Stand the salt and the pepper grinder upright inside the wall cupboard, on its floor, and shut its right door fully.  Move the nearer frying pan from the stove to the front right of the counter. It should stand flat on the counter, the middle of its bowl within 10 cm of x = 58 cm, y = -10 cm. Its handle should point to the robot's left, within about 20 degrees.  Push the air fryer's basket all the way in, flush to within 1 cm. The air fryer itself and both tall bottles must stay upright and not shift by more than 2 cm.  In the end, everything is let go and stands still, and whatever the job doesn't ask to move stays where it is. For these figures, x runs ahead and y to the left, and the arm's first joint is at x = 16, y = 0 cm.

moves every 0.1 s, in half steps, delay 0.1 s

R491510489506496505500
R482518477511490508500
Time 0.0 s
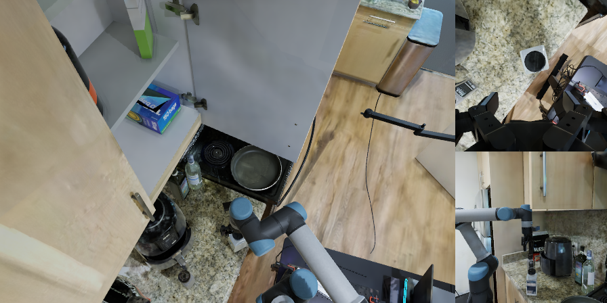C560 R515825342500600502597500524085

R465540450524480518500
R448558425536472526500
R431576404545464533500
R422586390554458539500
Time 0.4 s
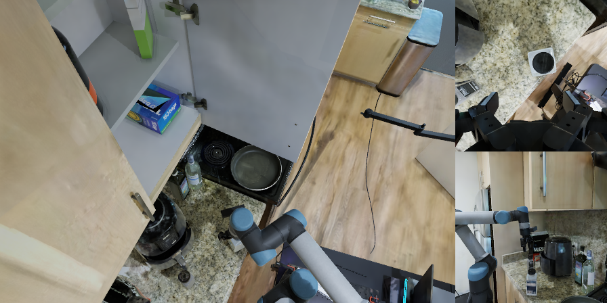C560 R510829336492599513594504533085

R417592379557454541500
R415594375558452542500
R418594374558454542500
R419592376557454544500
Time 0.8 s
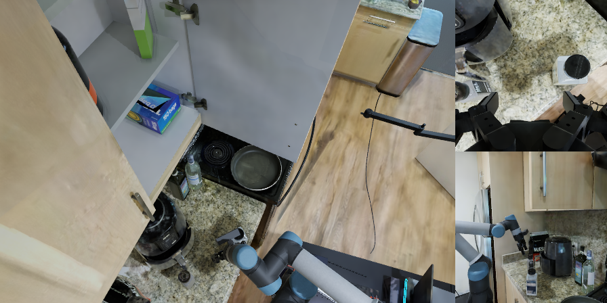C560 R499840323471590533585508552085

R426586380554456541500
R432582385551458539500
R439576392546462535500
R445572399544466532500
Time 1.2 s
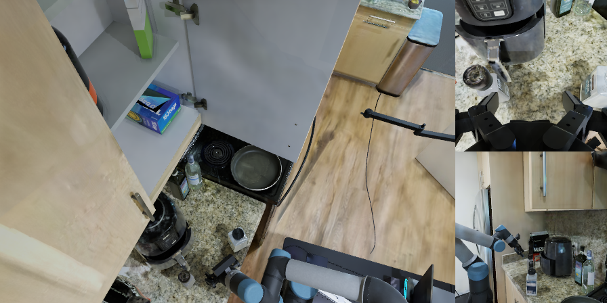C560 R489850309449574545572508569085

R450566408541468529500
R454564413537470527500
R462556423532474523500
R467552432529476521500
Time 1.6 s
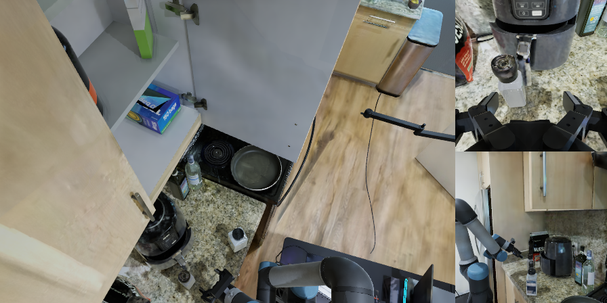C560 R482857298435559548562504579085

R481538452522482514500
R491528469514488508500
R497518483508494503500
R501510491
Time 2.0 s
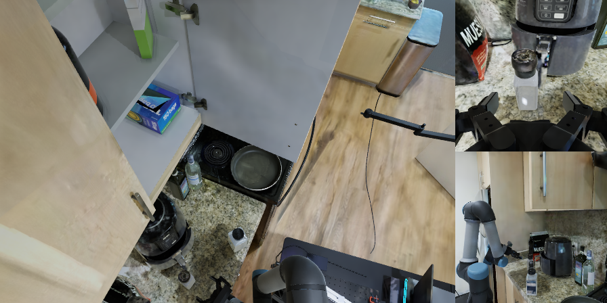C560 R479861293428550548556501583085

R502506497
R501504498
hold
hold
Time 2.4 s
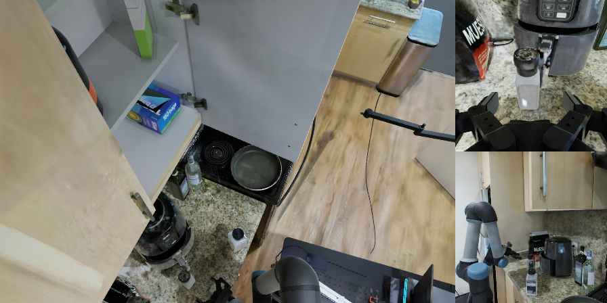C560 R479862292428550548556500583085

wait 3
R489514505
R479526509
R452554522502498501500
R429576533
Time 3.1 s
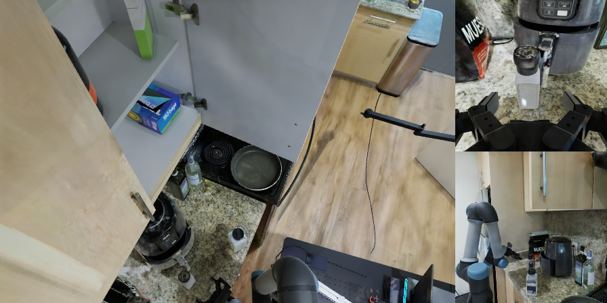C560 R478864293428550548555500583085

R416582541502496501500
R410582546
R413572549
R417562551
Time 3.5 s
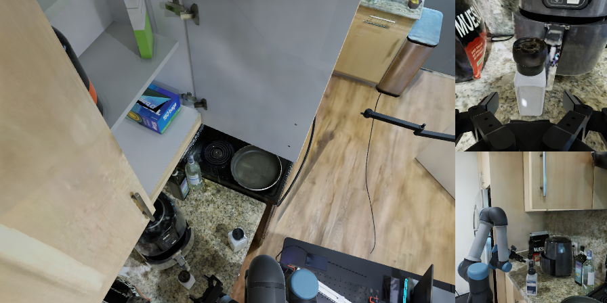C560 R468874298427550547554499584085

R426550548
R434542544
R452528532
R468518521
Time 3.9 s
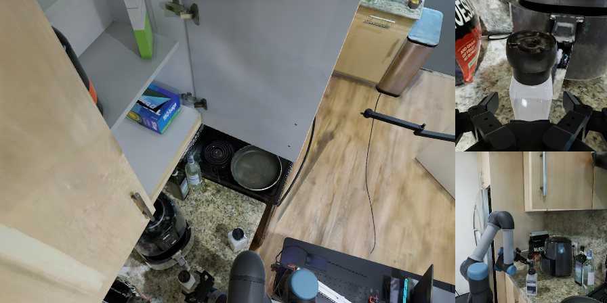C560 R460880303427550547554499584085

R482510512
R490504507
R495502504
R496500502
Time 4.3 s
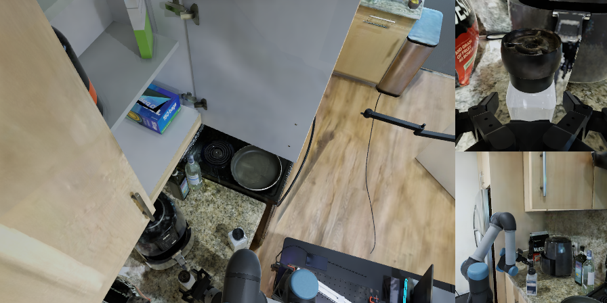C560 R457881304427550547554499584085

hold
hold
hold
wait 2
R503498500500500500460
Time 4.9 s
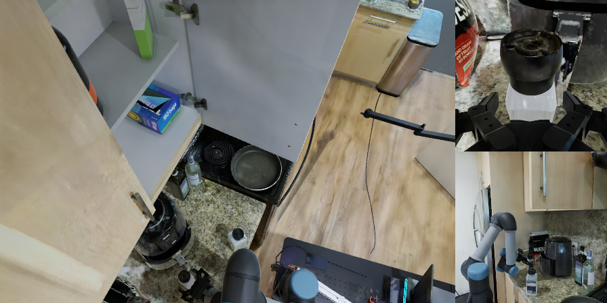C560 R457881305427550547554499584085

R503498500500500500460
R503498500500500500460
hold
R501498498500500500460
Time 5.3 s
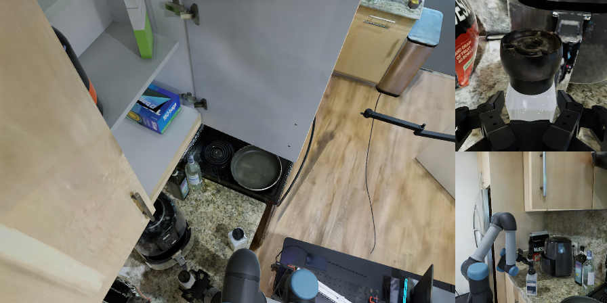C560 R457881304427550547554499584055

R501498498500500500460
R501498498500500500460
R501498498500500500460
R504482495500500500460
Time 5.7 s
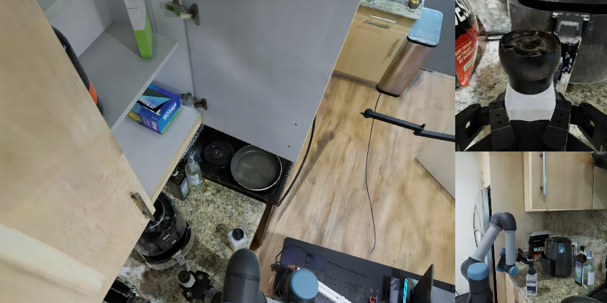C560 R457881304427550547554500584051

R505466494
R509420487
R514380483
R519338484
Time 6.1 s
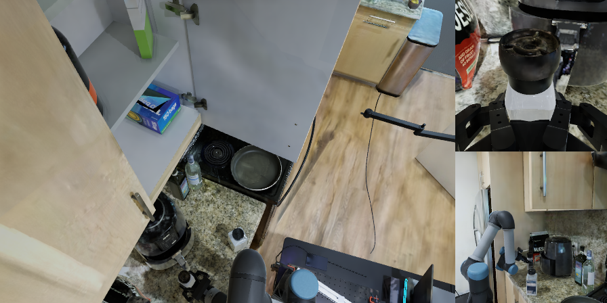C560 R458875303427550547554500584051

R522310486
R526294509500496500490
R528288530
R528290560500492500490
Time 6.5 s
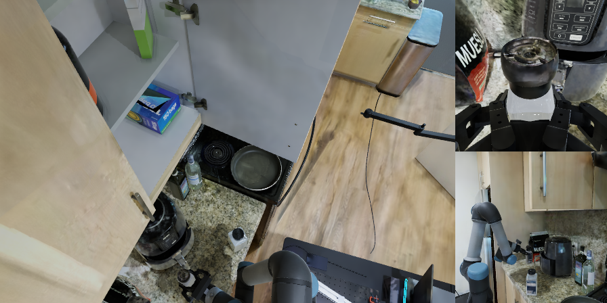C560 R460855302427550547554499584049

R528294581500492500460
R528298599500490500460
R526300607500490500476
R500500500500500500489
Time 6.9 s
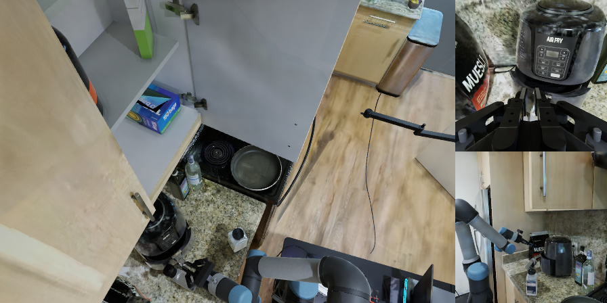C560 R463828313425550544550500586007

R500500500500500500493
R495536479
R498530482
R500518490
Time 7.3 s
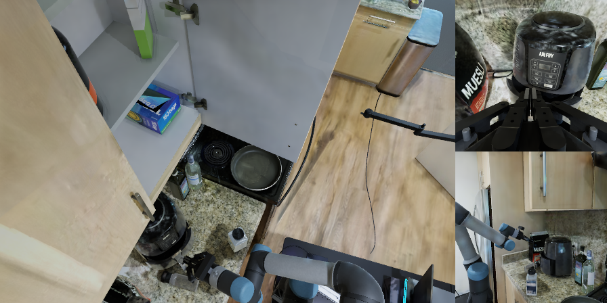C560 R463826313425550544550500586002

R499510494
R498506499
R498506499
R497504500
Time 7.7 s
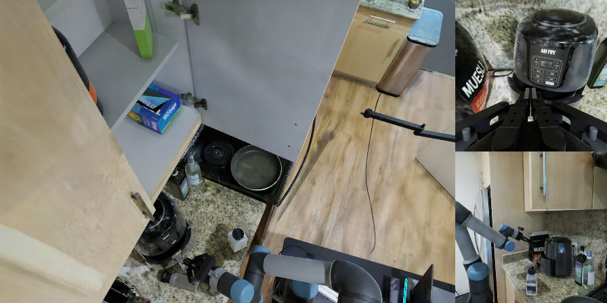C560 R463827313425550544550500586002

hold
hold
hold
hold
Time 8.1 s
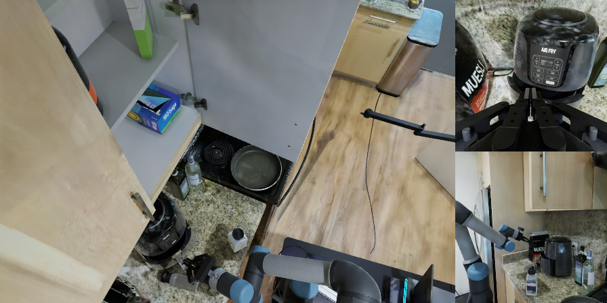C560 R463828313425550544550500586002

hold
hold
R501516496498506499540
R500532493496510495540
R503580482491524489540
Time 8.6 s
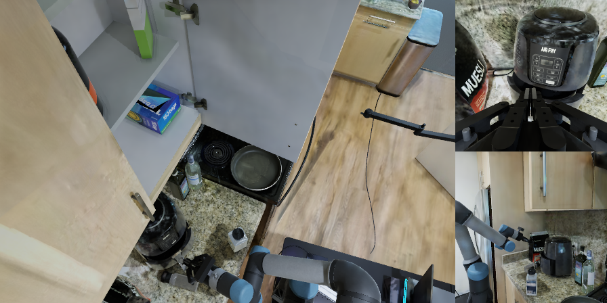C560 R463829313426551544551500586002

R504622474484538484540
R506656465481548479540
R505678459479556475525
R505658462484548478514
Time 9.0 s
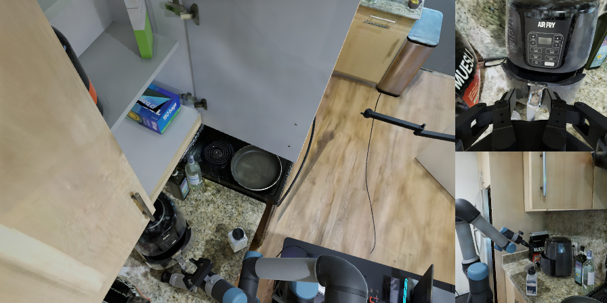C560 R464844309438559551564501577041

R505632469486540482514
R504588478491528489500
R502554487495516494500
R500528493498508496500
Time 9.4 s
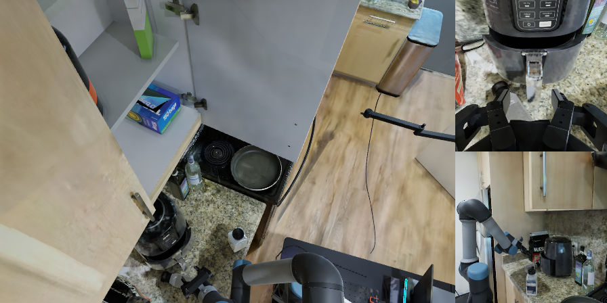C560 R464859306451566557576500565056

R500514497
R498506499
hold
hold
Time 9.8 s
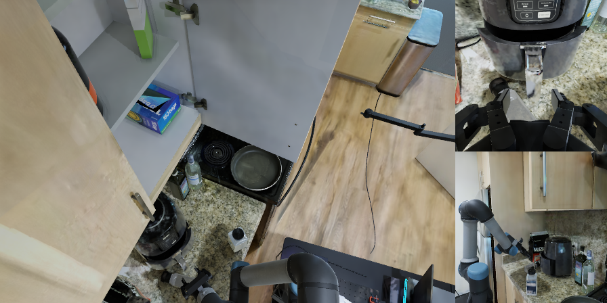C560 R464860306452567557577500564056

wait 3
R499512504
R497524508
R493556517
R489586526
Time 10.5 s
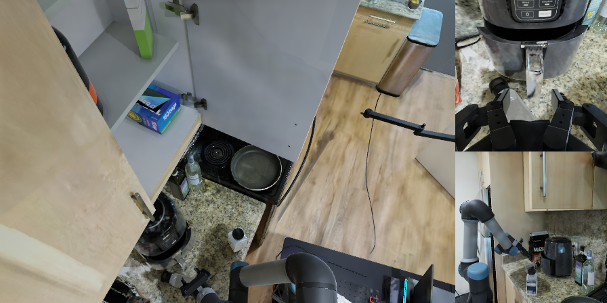C560 R464862306452567557577500564056

R482598536500502500500
R476602544
R473586547
R469570549
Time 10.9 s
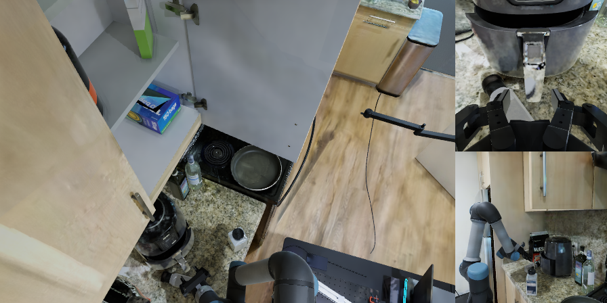C560 R461873310453567557577500564056

R469550547
R470536542
R478522531
R485512521
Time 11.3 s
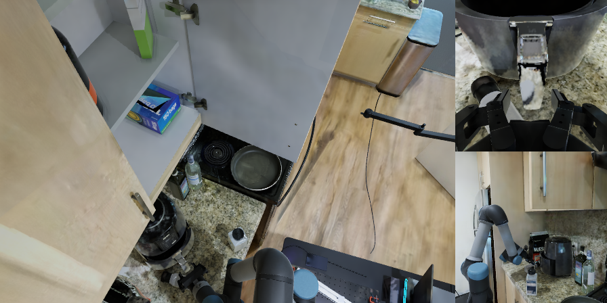C560 R457879315453567558577500564056

R493506513
R497502508
R499500504
hold
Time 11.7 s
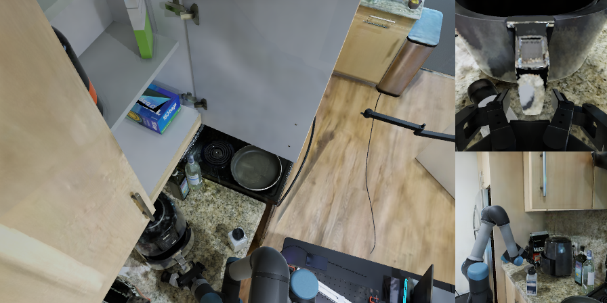C560 R456880317453567558577500564056

hold
R500498503500500500460
R499498504500500500460
R500498503500500500460
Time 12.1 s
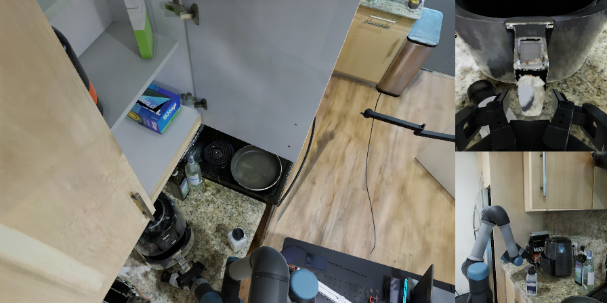C560 R456880317453567557577500564055

R500496500
R501496498500500500460
R502496497500500500471
R502490497502500501471
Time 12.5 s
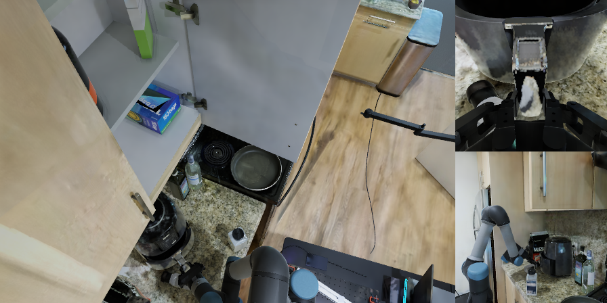C560 R456880317453567557577500564029

R501486498502500504471
R497484500
R495482504504500505490
R493484507
R489486512
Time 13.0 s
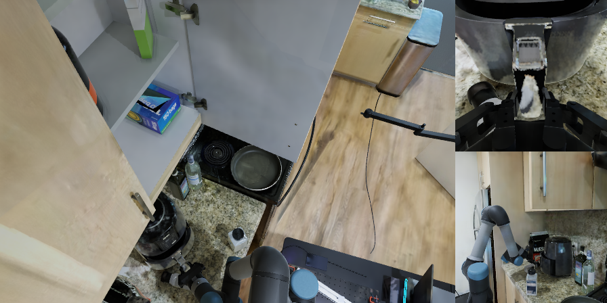C560 R456879317452566558577500564029

R486490517
R484492518
R483494520
R482494522
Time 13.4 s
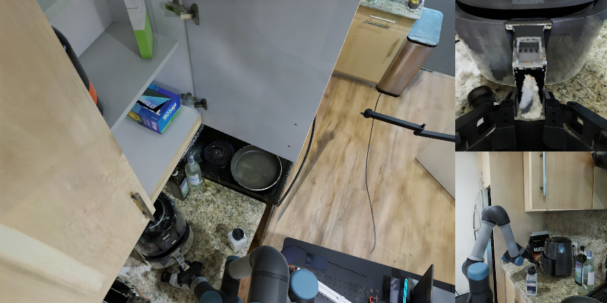C560 R455878319452565558577500564029

R482494522
R480494520
R480496520
R480496520
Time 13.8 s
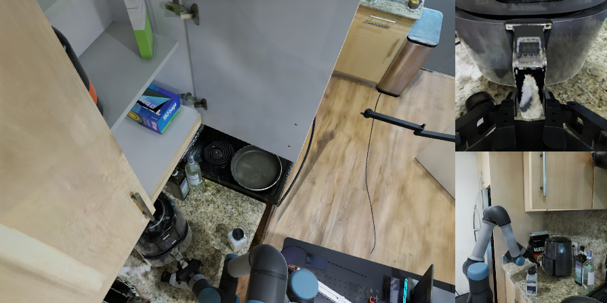C560 R453878322451565558577500564029

R482496522
R483498520
R484498518
R486500517
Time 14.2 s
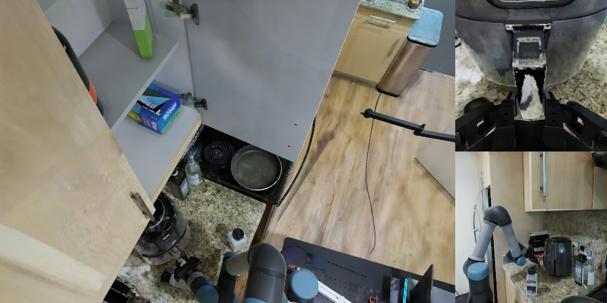C560 R451878324451565558577500564029

R489500512
R491500509
R494498505
R495496504
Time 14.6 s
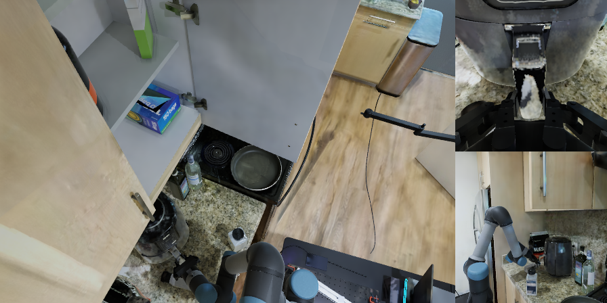C560 R450879325452565558577500564029

R495494504
R496494502
R496494502
R496494502
R496494502500500503524
R496492502500500503524
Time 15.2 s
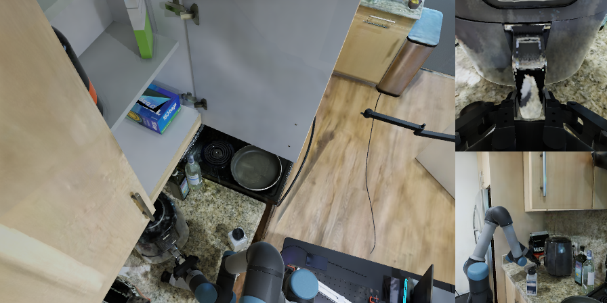C560 R450879325452565558577500564029

R497492500500500503524
R498492499500500503524
R507490487502500501518
R516490477
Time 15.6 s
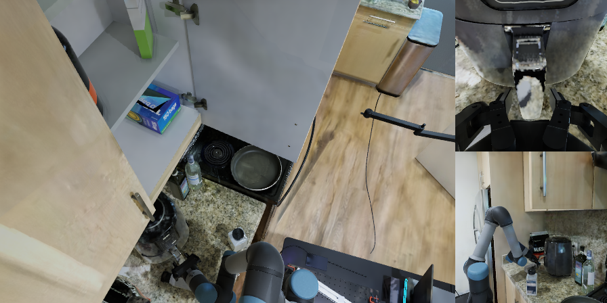C560 R450879325451565558577500564053

R539484446498492496500
R558480419494484491500
R562482407488468482519
R560484403484454474519
